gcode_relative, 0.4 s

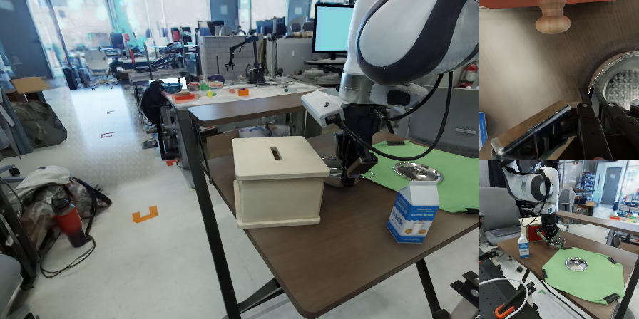R 601 93 25, 0 0 -100, 94 -34 0, 9. Camera 270 452 300, 84 -30 -46, -35 -94 -2

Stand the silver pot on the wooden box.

G91 G1 X-0.2 Y0.2 Z29.1 A0.0 B0.0 C0.0 S0.2
